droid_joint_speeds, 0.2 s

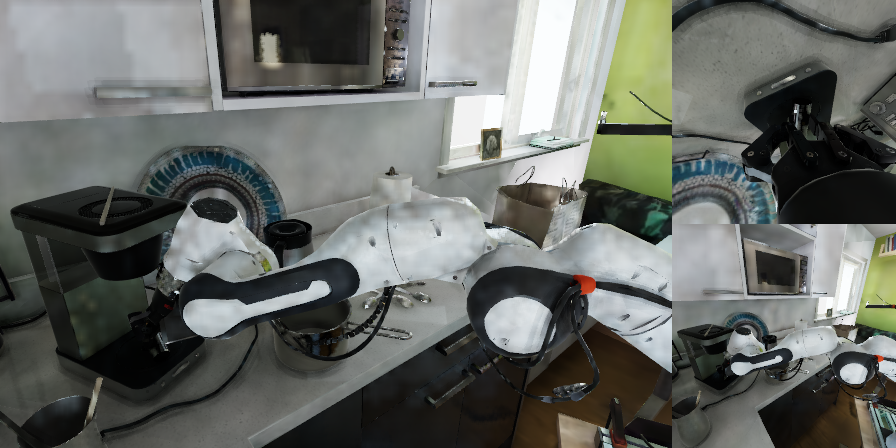R joints 7 58 3 -50 -6 140 33, 909 127 73, 51 5 -86, 32 92 24, 32. Camera 325 531 558, 40 -84 -36, -90 -43 0

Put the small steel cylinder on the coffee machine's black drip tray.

[0.01, -0.05, -0.03, -0.10, 0.00, 0.04, 0.04, 0.41]
